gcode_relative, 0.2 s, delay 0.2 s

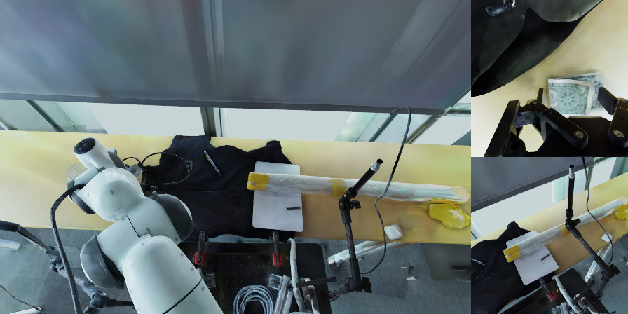R 543 508 11, 0 -1 -100, -87 49 0, 84. Camera 145 13 1029, 50 3 -87, 6 -100 0

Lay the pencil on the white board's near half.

G91 G1 X0.0 Y0.0 Z0.0 A0.0 B0.0 C0.0 S84.4
